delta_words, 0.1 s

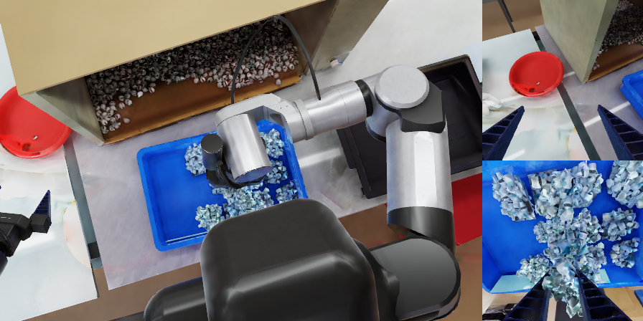R -12 981 108, -7 99 -9, 99 7 10, 35. L -457 896 86, 8 57 82, 99 1 -11, 103. Camera 1095, 0 99 17, 100 0 0

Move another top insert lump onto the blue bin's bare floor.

R left 62 down 2 away 9 cw 11 close 35
